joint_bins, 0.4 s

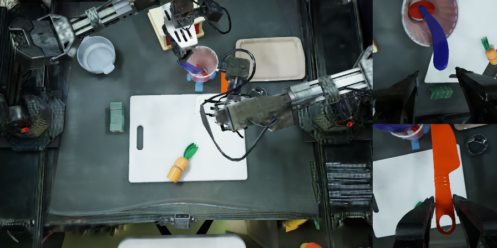R joints 14 2 0 -18 94 114, -32 -115 219, 33 -4 -94, -16 -99 -1, 23. L joints 24 33 -38 -17 98 1, 138 1 179, -29 -3 -96, -90 -33 28, 50. Camera -223 -18 982, 20 0 -98, -2 -100 0

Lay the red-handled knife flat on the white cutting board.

150 135 150 114 114 153 0 129 150 92 123 148 123 202
